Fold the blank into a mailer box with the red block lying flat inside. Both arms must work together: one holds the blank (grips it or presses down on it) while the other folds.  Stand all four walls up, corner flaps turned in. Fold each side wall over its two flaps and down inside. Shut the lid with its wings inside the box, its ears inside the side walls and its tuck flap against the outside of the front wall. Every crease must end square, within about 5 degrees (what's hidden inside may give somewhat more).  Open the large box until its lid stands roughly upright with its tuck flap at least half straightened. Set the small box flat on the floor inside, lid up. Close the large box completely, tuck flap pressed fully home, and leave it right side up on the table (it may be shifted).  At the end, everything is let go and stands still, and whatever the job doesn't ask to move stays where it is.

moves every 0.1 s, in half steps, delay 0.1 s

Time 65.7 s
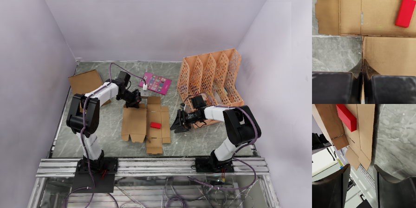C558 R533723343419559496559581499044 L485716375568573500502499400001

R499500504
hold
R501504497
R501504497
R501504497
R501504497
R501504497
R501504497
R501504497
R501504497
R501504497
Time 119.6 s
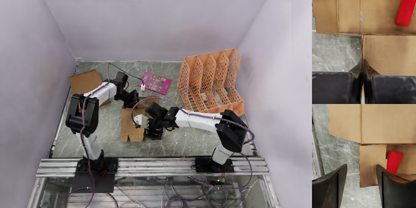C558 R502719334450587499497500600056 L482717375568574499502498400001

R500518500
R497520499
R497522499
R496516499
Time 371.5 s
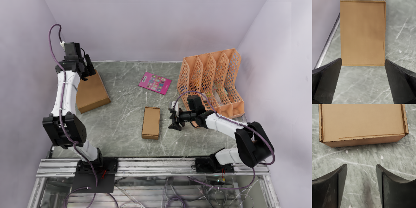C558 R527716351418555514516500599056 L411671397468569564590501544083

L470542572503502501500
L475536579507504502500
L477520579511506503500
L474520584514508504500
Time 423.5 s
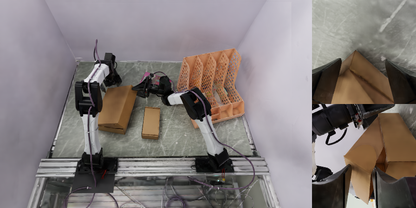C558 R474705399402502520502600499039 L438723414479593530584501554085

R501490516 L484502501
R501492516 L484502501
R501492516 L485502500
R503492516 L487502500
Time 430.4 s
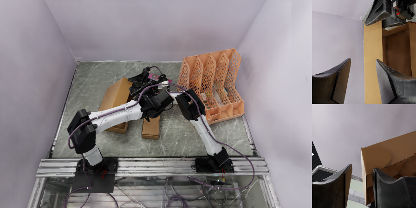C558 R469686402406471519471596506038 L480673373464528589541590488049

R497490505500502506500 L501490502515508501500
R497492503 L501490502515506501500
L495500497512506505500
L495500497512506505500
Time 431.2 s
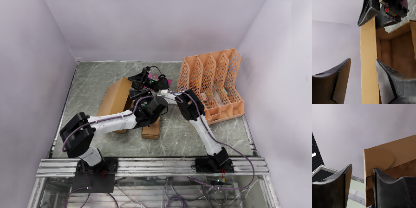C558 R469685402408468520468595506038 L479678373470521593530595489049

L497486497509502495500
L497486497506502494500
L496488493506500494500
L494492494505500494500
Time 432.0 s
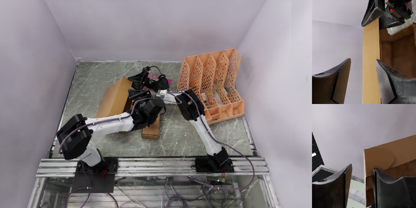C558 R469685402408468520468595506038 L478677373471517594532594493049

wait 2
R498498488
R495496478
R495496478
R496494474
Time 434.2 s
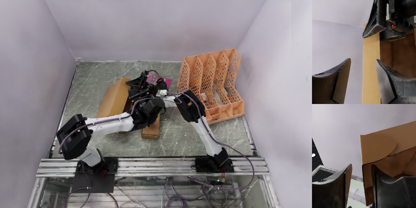C558 R467684394407469520469595505038 L478676373471517594533594493049

hold
R498510501
R498512501
R498512501
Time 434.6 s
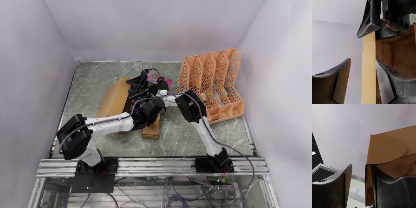C558 R467682394408468520468595507038 L478676373471517594533594493049

R498510501
R498508501
R498508501
R498508501
R498508501
R498508501
R499508503
R499508503
R499508503
R499508503
R499508503
R499508503
R498510501497502490462
R496514501495504483462
R496516501493506477477
R496502499494508475500
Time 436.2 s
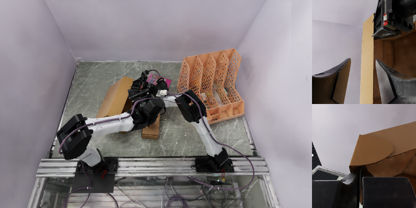C558 R467685394406472522473596505002 L478677373471517594533594493049

R496490499496506480500
R497488499498504486500
R498488501498502494499
R500490500
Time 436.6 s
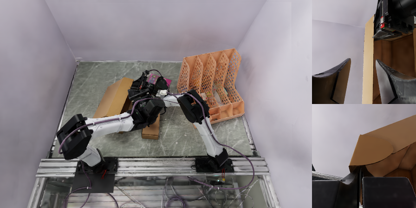C558 R466686394405480524481598504002 L478677373471517594533594493049

R502488499
R502488499
R502488499
R502488499
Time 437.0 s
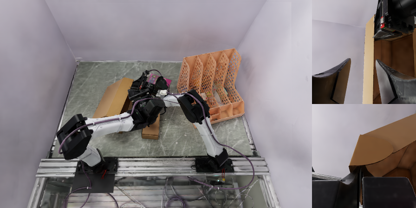C558 R466686394405482524482598503002 L478677373471517594533594493049

R500488500
R502488499
R501488497
R501488497
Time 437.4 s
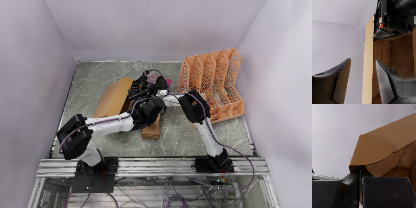C558 R466686394405483525483599503002 L478677373471517594533594493049

R501490497
R499490498
R499490498
R499490498
R499490498
R499490498
R501490497
R502490499
R502492499
R502494499
R500494500
R500496500
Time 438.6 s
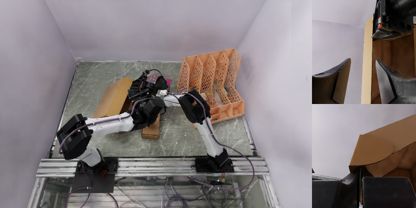C558 R466685394405483525483598503002 L478677373471517594533594493049

hold
hold
hold
hold
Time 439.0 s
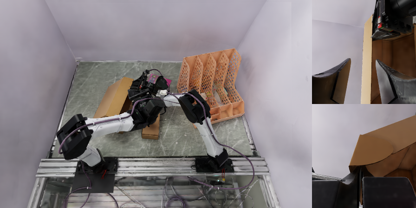C558 R466685394405482525482598504002 L478677373471517594533594493049

hold
R506500498500500500514
R513500496500500500511
R521498493500500500509
R525502494
R521510493
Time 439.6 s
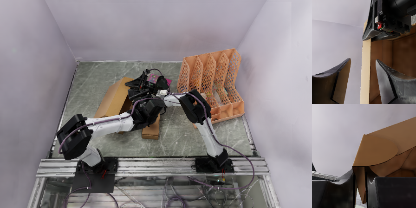C558 R467683393405480525481598504013 L478677373471517594533594493049

R522508495
R525506498
R523502499
R521498502
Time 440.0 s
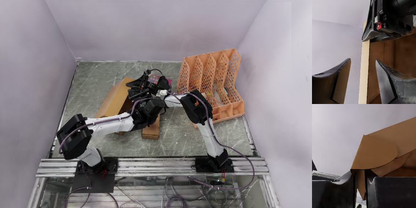C558 R468682392405480524481598504012 L478677373471517594533594493049

R516502503
R513512502
R509520503498500492500
R510524505496500493500
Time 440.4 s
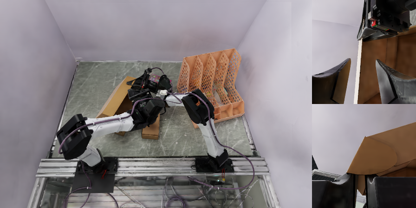C558 R470678391405479524479598505012 L478677373471517594533594493049

R510524505496500493500
R510526505496500493500
R508524506496502493500
R503522503496500495500
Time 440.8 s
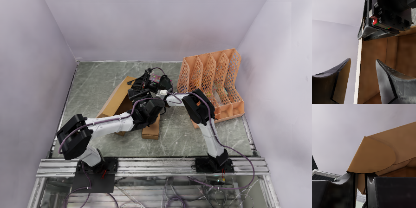C558 R471679392405479524480598505012 L478677373471517594533594493049

R500518500
R498512501
R498512501
R498510501
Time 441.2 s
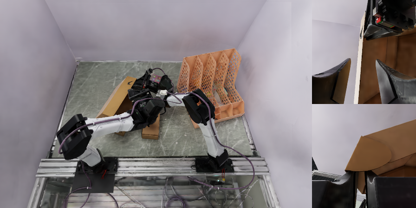C558 R471680392405481524481598504012 L478677373471517594533594493049

R498508501
R498508501
R498506501
R498506501
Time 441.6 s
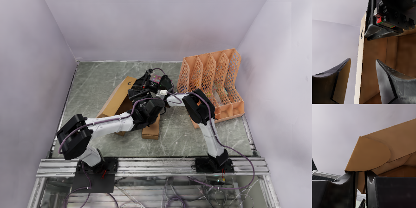C558 R471680392405481524482598503012 L478677373471517594533594493049

R498506501
R498506501
R498504501
R498504501
R498504501
R498506501
R498504501
R498504501
R500504500
R501504502499502498518
R501504502499502498518
R501504502499500498513
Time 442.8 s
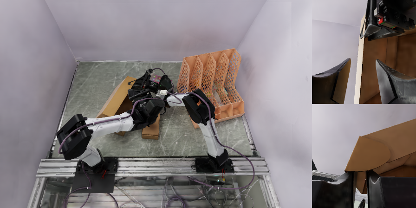C558 R471681392405482524482598504023 L478677373471517594533594493049

hold
hold
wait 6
R513502496 L497498497502508506506
R529506491 L494496494501516510506
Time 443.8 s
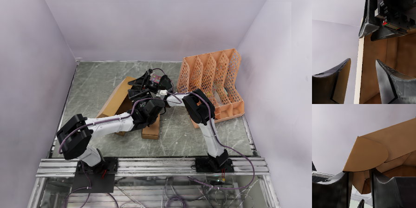C558 R471681392405482524483598503030 L478677373471517594532594493050

R546504487 L491492490505526515505
R560488483506500505500 L494472489508534512500
R566462483509500510500 L499458492513536507500
R568442483514498510500 L505454494513534507500
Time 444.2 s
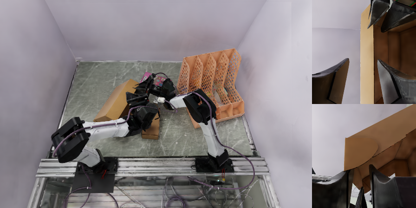C558 R477690391404488526487599498030 L475681371478516596520597488056

R548438485514498512500 L511458501511526501500
R543438484512496511500 L497470509508518499500
R536444482510496512500 L486478515507512496500
R532452482507496508500 L483484514507508496500
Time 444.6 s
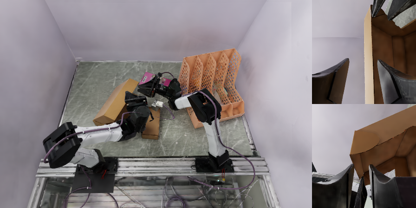C558 R485687391405487527486599500030 L475678370488514598515598488056

R525452488507496510500 L476482516506504494500
R520452491509496510500 L480482517506504492500
R516454491507496508500 L480482515506504492500
R514458491507498508500 L481482512506504492500
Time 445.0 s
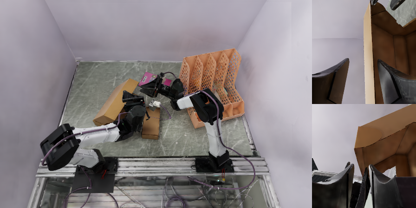C558 R488686390405486526485599501030 L471679371489514598514598488056

R512458490507498508500 L487482511506506494500
R510458491507498508500 L487484511506506494500
R508460491507498508500 L485484511506504494500
R508458491507498508500 L485484511506504492500
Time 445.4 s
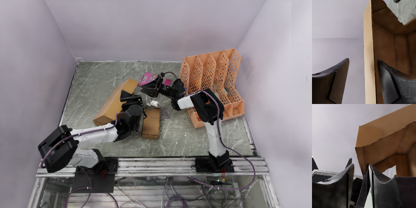C558 R489686390405486526485599501030 L469680372490514599514598488056

R508460491506498506500 L490480509506504492500
R506464494506498506500 L494480508506504492500
R505474496504498505500 L497480505506504494500
R501490497 L497482505506502494500
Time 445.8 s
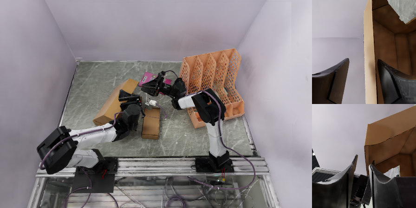C558 R490681389405482525483598503030 L467680373490514598515598488056

L497480505506502494500
R499506503 L497480505506502494500
R499508503 L497482505506502494500
R499506503 L499486503505502494500
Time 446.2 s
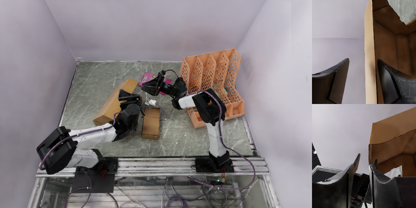C558 R490680389405481524481598504030 L467679373490513599516598489056

R499506503 L500492500
R499506503 L500498500
R499506503
R499506503
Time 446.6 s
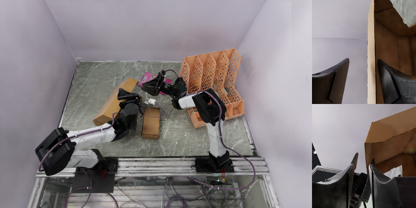C558 R490680389405481524481598504030 L467677374491511599518598490056

R499506503
R499506503
R499506503
R499506503
R499506503
R499506503
R499506503
R499506503
R499506503
R499504503
R499504503
R498504501
hold
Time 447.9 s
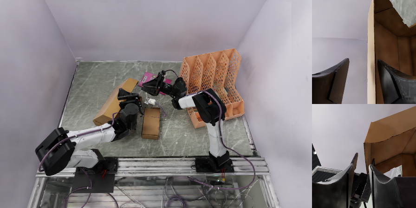C558 R490680389405482524482598503030 L467677374491511599518598490056

hold
hold
hold
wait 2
L506504498501500502460
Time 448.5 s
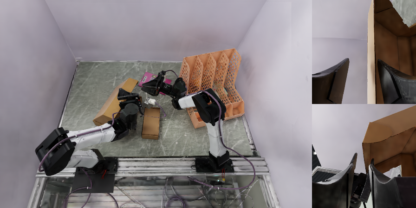C558 R490681389405482524482598503030 L467677374491511599518598490056

L511506496501502504460
L513508496502502506463
L518506496504504505490
L520506498504504505494
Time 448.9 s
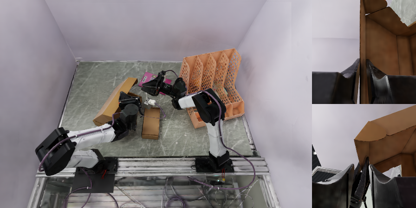C558 R490681389405482524482598503030 L467678373491512599516598490009

L518502498503504503500
L516498497
L512498498
L512498498
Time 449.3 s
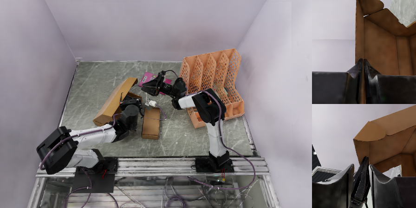C558 R490681389405482524482598503030 L468679373492511599515598490004

L512498498
L512498498
L510500499
L504500499
hold
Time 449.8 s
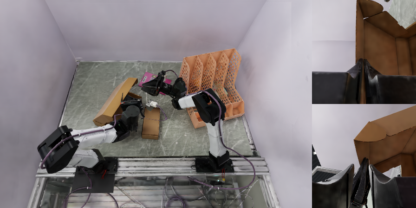C558 R490681389405482524482598503030 L469679373494511599514598490004

hold
hold
hold
hold
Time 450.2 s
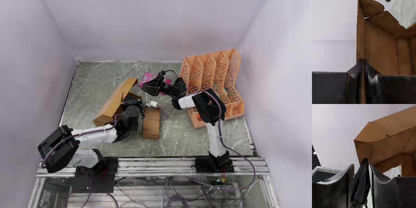C558 R490681389405482524482598503030 L469679373493510599514599491004

R502506487514498491540 L498494501496500489500
R504514473526494483540 L495490504491500480500
R508520460538490475540 L491484505488500468500
R510522446543486470523 L492470507485502461500
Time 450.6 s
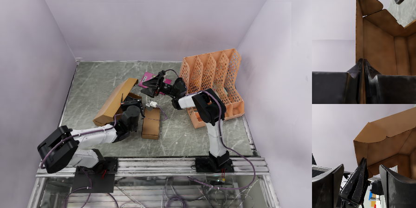C558 R490682389404483524484598507068 L469680373493512599515598489004

R514516439544484467518 L487464511486500454500
R517510436549484468507 L483468512484500455500
R517514436549484468500 L483474512482502455500
R517524434546484467500 L480476510480504456500
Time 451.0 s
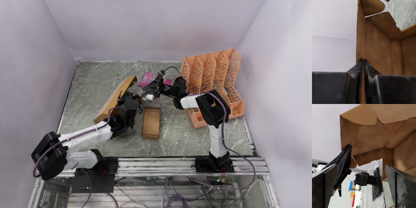C558 R490685383402493516498595530091 L467675374495520598534593483004

R517532434544484465500 L476474510479504454500
R517536434543482463500 L474472510479504454500
R515536428543482463500 L472470511481504454500
R514536424543480463500 L474472510481504454500
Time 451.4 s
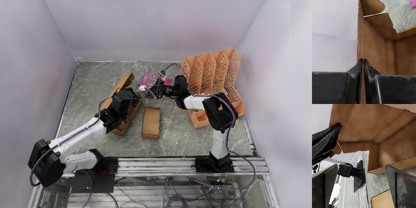C558 R492687378401505512510585551091 L462672376498528596550583476004

R516540424541480464500 L471472509481506454500
R517542428541482464500 L469468510481506454500
R520546431541484464500 L468468510482506455500
R522546430541484464500 L468468510484508455500
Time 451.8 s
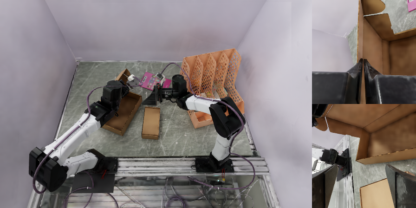C558 R493690370402518507518569570091 L455669380503536593565570471004

R523544432541484464500 L468470510484508457500
R525544433541486464500 L468474510484508457500
R525544433541486464500 L470476512484510457500
R528544435540486462500 L473478515484510457500
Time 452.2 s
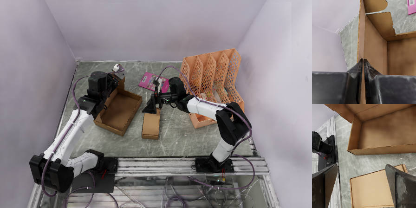C558 R493694363405531507522548585091 L446666382507541591577556468004

R526544437541486464500 L473480515484510457500
R529542440541488464500 L475480514484512457500
R531544440541488464500 L475480512486512456500
R530542442541488464500 L473480513486512456500
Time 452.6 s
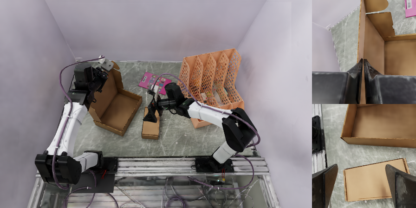C558 R494698355411544509522525594091 L438665386514546587585539465004

R531540444543488463500 L478482511487510458500
R531540446543490463500 L482482510487510460500
R533540452540490466500 L491482505491510465500
R533536458535492470500 L496482501495510470500
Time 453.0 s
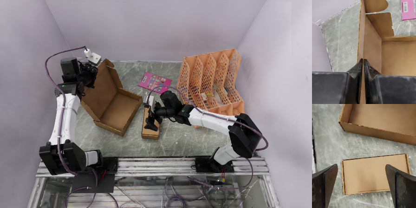C558 R495701347418555515517500598091 L431665390522550584590523463004

R532532469529494474500 L501480497496510474500
R528524476519498481500 L507480496498508480500
R524522478515498483500 L507480496497506484500
R524520478514498485500 L507480496498506486500
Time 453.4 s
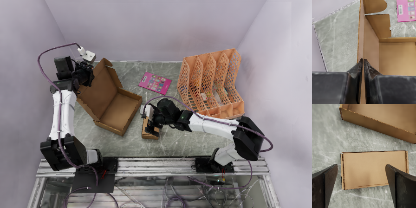C558 R497704344423561520513484598091 L429665390527550583591515462004

R523520472514496485500 L505480496498506486500
R524520469514496485500 L501480496500504485500
R524518471514496485500 L501482496500504485500
R522516476509496489500 L501480496500502487500
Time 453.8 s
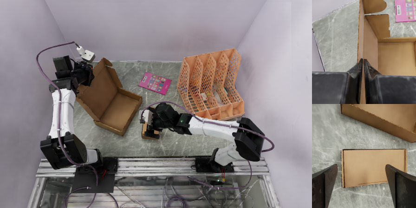C558 R497706341427563525510474596091 L429665391529550582591512460004

R522514483504498492500 L503482497499502490500
R521514487 L505480496499502490500
R520512485 L505480494499502490500
R518510484 L505480494501502491500
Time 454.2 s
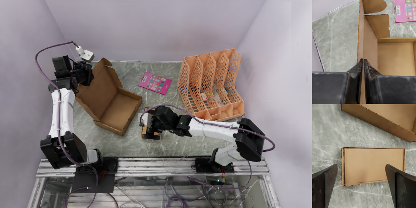C558 R498706341428564527508469595091 L429665391529550582591511460004

R518510484 L505480494501502491500
R512506486 L505482494501502491500
R507504489 L505484496502502493500
R502504493 L503492497
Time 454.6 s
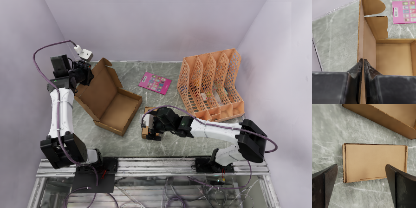C558 R500707340429565527508470595091 L429664391531549582591508460004

R501504496
R501504496
hold
hold
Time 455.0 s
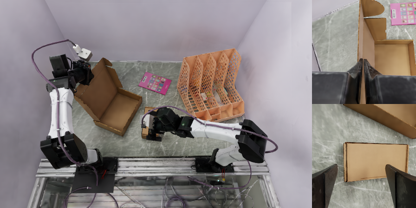C558 R500707339429566526507470595091 L429663390532548582591507460004

hold
hold
R499500523486500502477 L500500500501500502540
R501500548473500502477 L500500500501500502540
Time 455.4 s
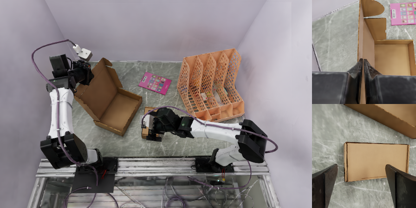C558 R500708339429566526507470595088 L429663390533548581591507460010

R500500567463500503483 L500500500501500502540
R494496580459500503500 L500500500501500502525
R490496568456494506500 L500482500501500502520
R492498559453490504500 L500464500501500502509
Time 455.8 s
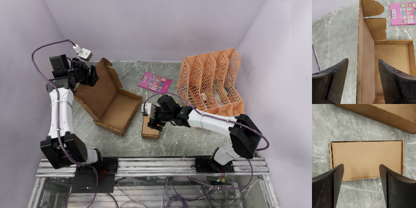C558 R502708350430568519512485598068 L429663390533548581591507460063

R495500558452490507500 L500434500
R497502558451490505500 L499416503
R500502552454488506500 L524452484492508509500
R501502548454488506500 L549496463485514517500
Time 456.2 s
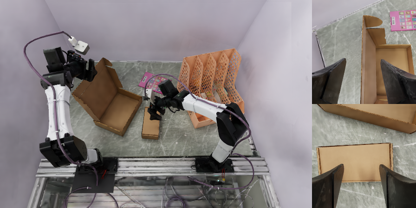C558 R501708361428569506513504599068 L429652391532545584591510460067

R501502529464488505500 L554532458478516517500
R503502529462490506500 L561532449481518525500
R503500530461490504500 L556520445487516531500
R501498531466492505500 L544510453493514530500
